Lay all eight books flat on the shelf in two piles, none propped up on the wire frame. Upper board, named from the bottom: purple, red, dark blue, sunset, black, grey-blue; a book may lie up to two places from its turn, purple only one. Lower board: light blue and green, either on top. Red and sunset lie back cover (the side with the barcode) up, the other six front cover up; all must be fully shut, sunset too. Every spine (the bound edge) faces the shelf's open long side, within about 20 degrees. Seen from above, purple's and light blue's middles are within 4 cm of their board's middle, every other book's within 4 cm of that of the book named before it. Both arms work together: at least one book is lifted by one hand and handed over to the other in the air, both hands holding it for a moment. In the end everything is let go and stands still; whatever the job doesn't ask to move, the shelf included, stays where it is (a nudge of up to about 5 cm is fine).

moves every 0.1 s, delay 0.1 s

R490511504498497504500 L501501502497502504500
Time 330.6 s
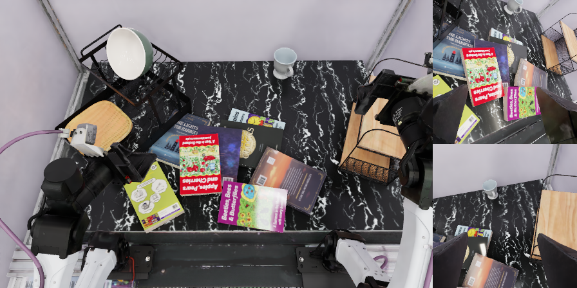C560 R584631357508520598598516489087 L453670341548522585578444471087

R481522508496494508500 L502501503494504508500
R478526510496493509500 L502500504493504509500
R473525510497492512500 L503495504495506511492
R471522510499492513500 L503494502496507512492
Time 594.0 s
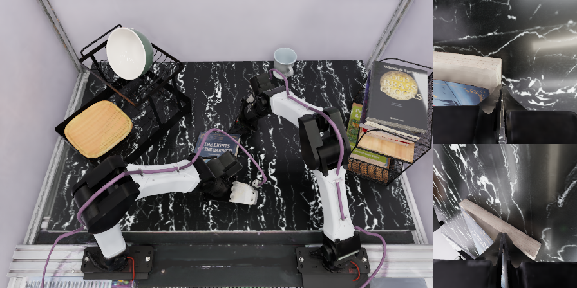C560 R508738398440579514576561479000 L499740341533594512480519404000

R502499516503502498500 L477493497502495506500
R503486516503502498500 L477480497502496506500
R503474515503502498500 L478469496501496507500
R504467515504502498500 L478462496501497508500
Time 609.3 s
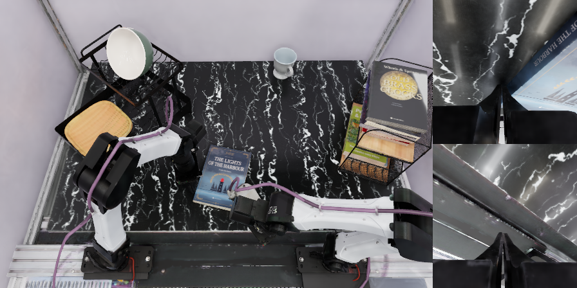C560 R529731307488597522579496562000 L479743346511599494597491520000

L528498487500500495500
L528498489500498495500
L528498489500498496500
L529498490500498496500
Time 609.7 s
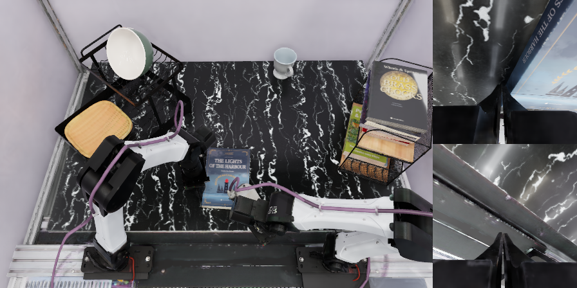C560 R529731307488597522579496562000 L484743342511599494598490518000

L529498490500498496500
L517498495501498496500
L505498499501497496500
L501498503501497496500
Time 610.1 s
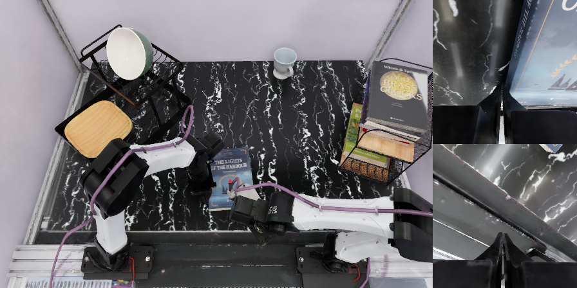C560 R529731307488597522579496562000 L490743338512599493598490518000

L501498502501498496500
L502486503500498497500
L500476503500498498500
L500466503
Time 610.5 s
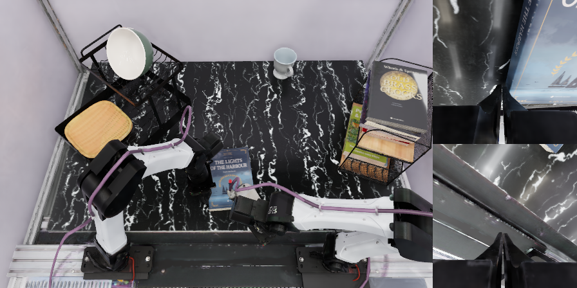C560 R529731307488597522579496562000 L489742337513599494598488518000

L501458504500498497500
L507459514501501498500
L510464521501503500500
L513477533501505502500
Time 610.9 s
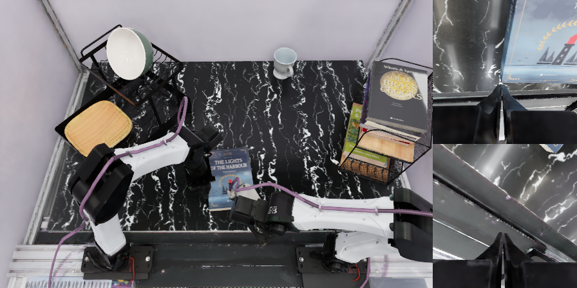C560 R529731307488597522579496562000 L490731339515599496597486518000

L512493539501507504500
L508508538499507506500
L507512538499509508500
L509508541501510508500
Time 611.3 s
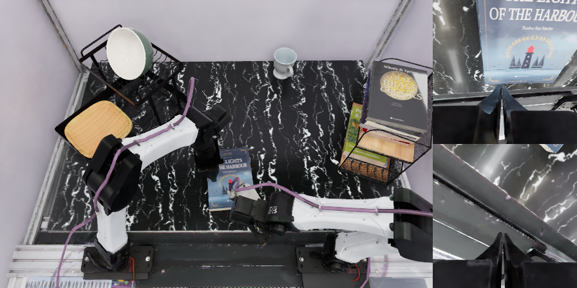C560 R529731307488597522579496562000 L496726350515599497598485514000

L511505541502511507500
L506505543504508506500
L499506544504504505500
L495506544504502504500
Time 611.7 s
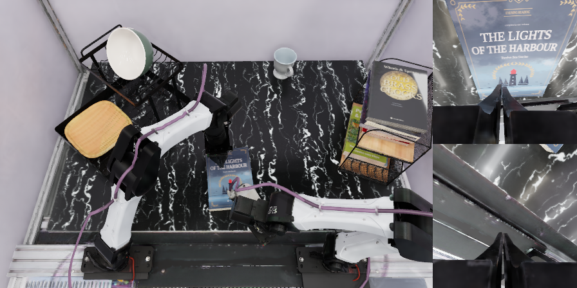C560 R529731307488597522579496562000 L502727362512599500599488505000

L493506546505500503500
L492506543506499502500
L492507538505499502500
L493507533505499502500
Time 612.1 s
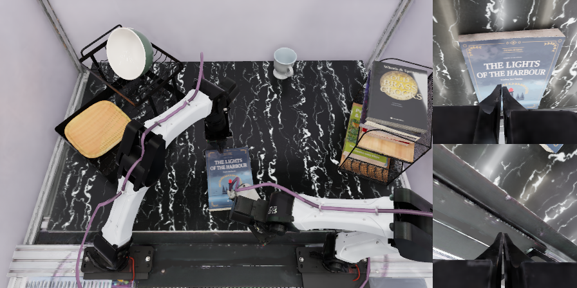C560 R529731307488597522579496562000 L501726375512599505599488506000

L495508525503500502500
L495512520502500502500
L495514517
L495515517502499501500
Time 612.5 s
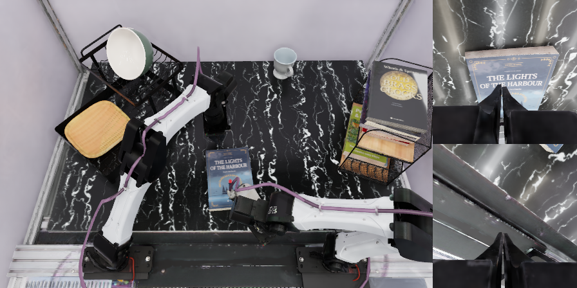C560 R529731307488597522579496562000 L501727381512599508599487507000

L495515518
L495514517
L496515517
L497517518
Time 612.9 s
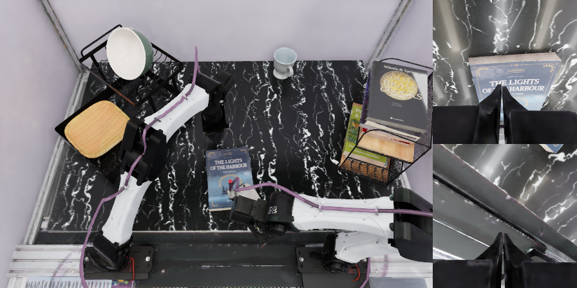C560 R529731307488597522579496562000 L499728383512599508599487508000

L498516518
L499512517
L499508515503500500500
L500507513503500500500
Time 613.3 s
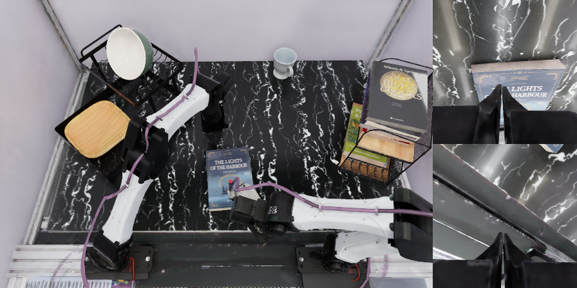C560 R529731307488597522579496562000 L499731384511599507599488508000

L500507512503500500500
L500507512503500500500
L499507512
L499506510
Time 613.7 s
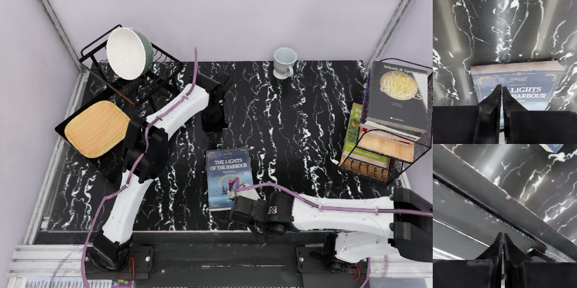C560 R529731307488597522579496562000 L499731385512599508599488508000

L499506508
L500503504
L501500502
L501498500
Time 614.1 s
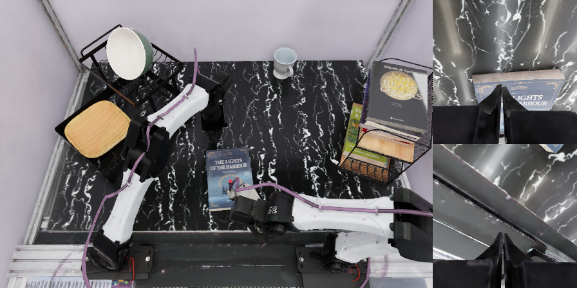C560 R529731307488597522579496562000 L498733388511599510599488508000

L501498499
hold
L501498499
L501498499
L501498499
hold
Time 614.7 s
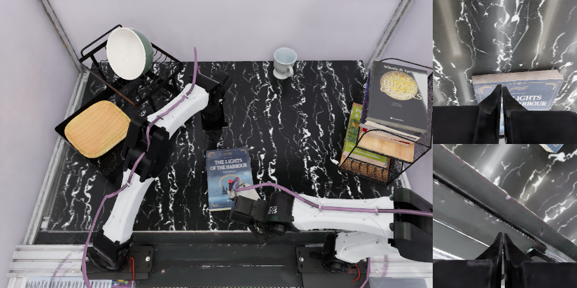C560 R529731307488597522579496562000 L499732388512599510599488508000

L500500498
L500500498
L497509496498502500500
L494518495497504500500
L493524494497505500500
L493527493496504500500
L496525495497502499500
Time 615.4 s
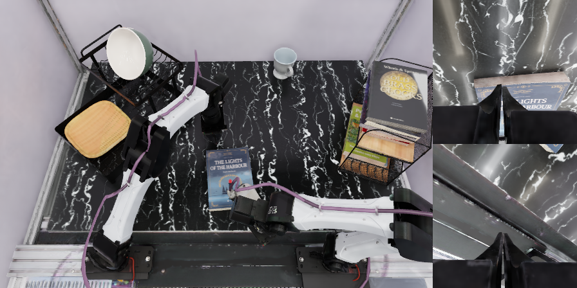C560 R529731307488597522579496562000 L498736387510599509599489505000

L498522497497501498500
L499518497497501498500
L499514497497501498500
L499512494497500499500
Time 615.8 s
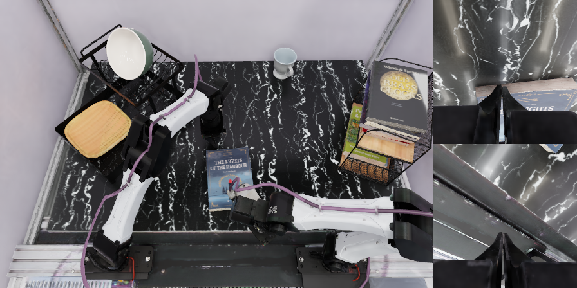C560 R529731307488597522579496562000 L497739387511599509599489504000

L498512490497500499500
L496512485496498500500
L496509482496496500500
L496502481497493500500
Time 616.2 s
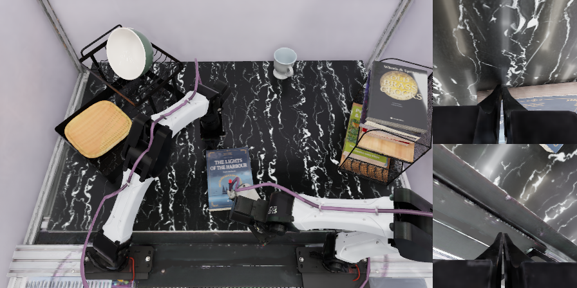C560 R529731307488597522579496562000 L496742386510599507599490504000

L495495480498490501500
L490495473497485503500
L488495467495482505500
L488496462495480506500
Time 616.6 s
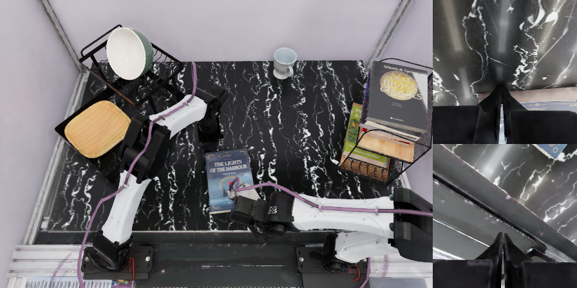C560 R529731307488597522579496562000 L494744382508599507599491513000

L490496461495480506500
L491496460494479506500
L492496460494479506500
L493495460494478505500
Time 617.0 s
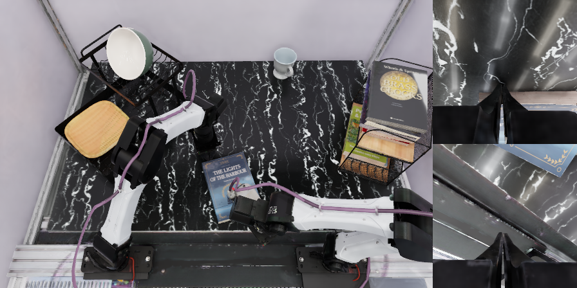C560 R529731307488597522579496562000 L491744374501600505595498530000

L492495459493479505500
L494495464494483504500
L495495468494485504500
L496495471494486504500
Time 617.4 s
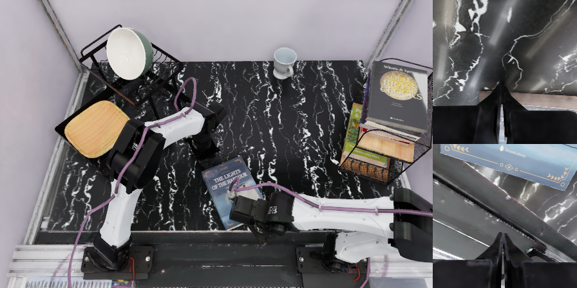C560 R529731307488597522579496562000 L490744367496600501589503545000

L495495471494487504500
L495495471494489503500
L495495472494491503500
L496495473494492502500
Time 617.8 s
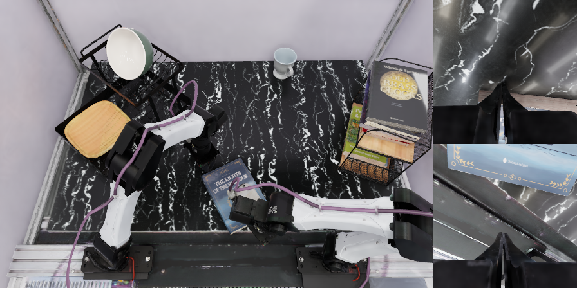C560 R529731307488597522579496562000 L489744363494600499584506555000

L496494474494492502500
L496494472494492502500
L497494473494493502500
L497495476495495502500
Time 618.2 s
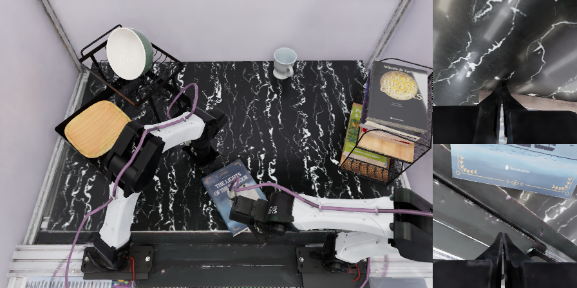C560 R529731307488597522579496562000 L489744361493600497580507560000

L497494479495497501500
L497494482496498501500
L497494482496498501500
L497494482496498501500
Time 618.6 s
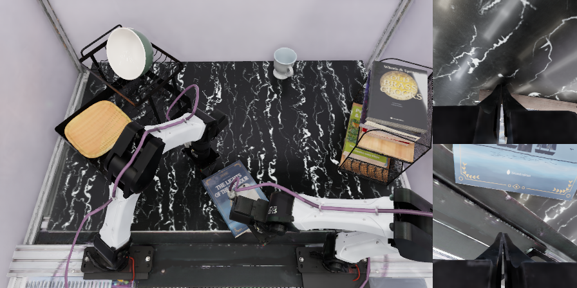C560 R529731307488597522579496562000 L489744360492600497579508561000

L497495484496499500500
L498496490497499500500
L499498495
hold
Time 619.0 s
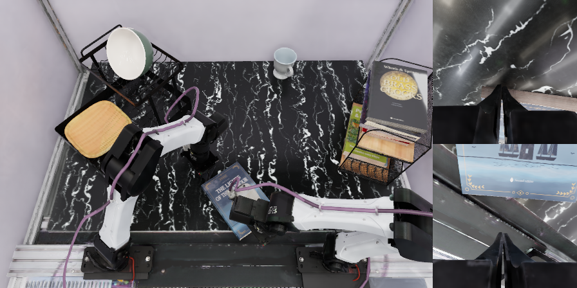C560 R529731307488597522579496562000 L488743355491599494578511562000

hold
hold
hold
L499501494499501500500
L497501487
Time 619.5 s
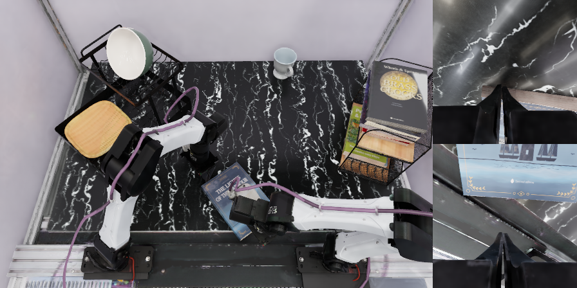C560 R529731307488597522579496562000 L488743355491599493577512562000

L498500481498497501500
L500500479498493501500
L504499478498487502500
L505500474496483502500
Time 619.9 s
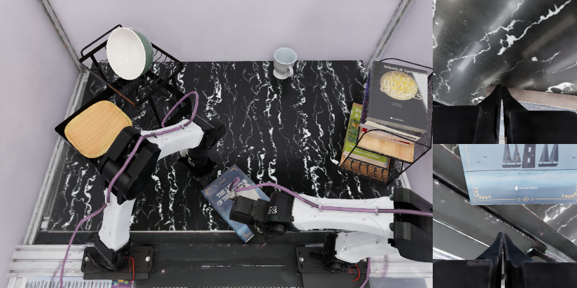C560 R529731307488597522579496562000 L486742349490599490575514564000

L507500471495479503500
L508500469494479503500
L508500475495483502500
L508501479495485501500
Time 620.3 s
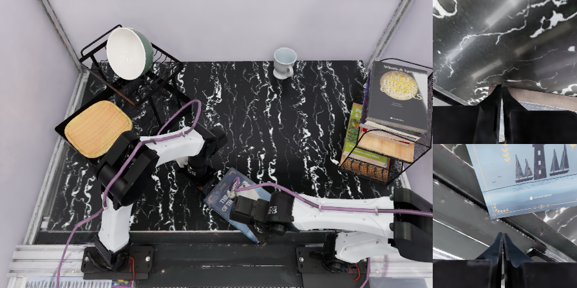C560 R529731307488597522579496562000 L487742341489598485563519575000

L508501483496486501500
L507501485496487501500
L507501486496489501500
L507500489497491500500
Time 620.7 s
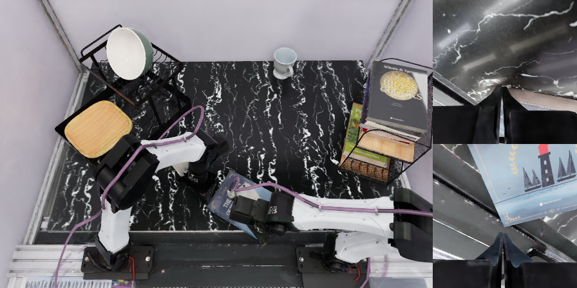C560 R529731307488597522579496562000 L489742336489597480553523582000

L506500490498492500500
L506500491498493500500
L507501491498493500500
L507501492498494500500
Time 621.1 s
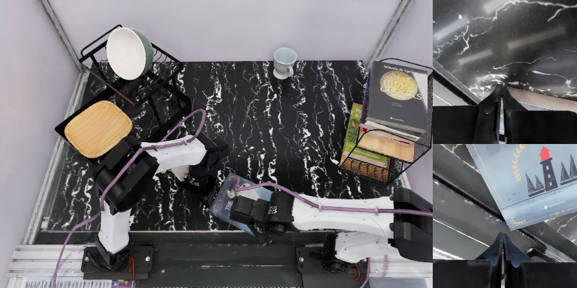C560 R529731307488597522579496562000 L490742333490597477546525585000

L505501494498495500500
L504501497499497500500
L503501499
L503501499
